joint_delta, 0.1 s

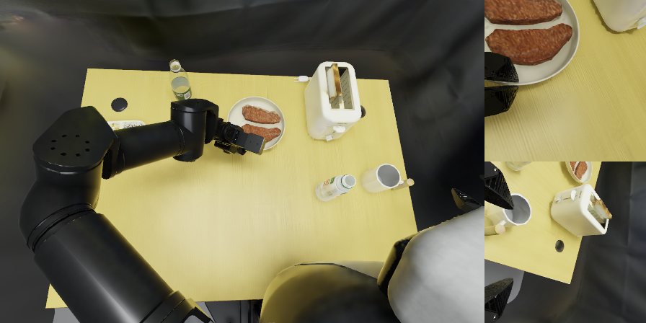R joints 31 -8 -59 -140 -1 43 77, 275 -446 245, 76 29 -58, 37 -93 2, 92. L joints 95 132 58 -97 21 9 -29, 434 127 48, 8 -43 -90, -90 35 -25, 3. Camera 150 201 866, 28 -7 -96, -2 -100 7

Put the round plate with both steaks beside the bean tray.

L497463492451502532521497
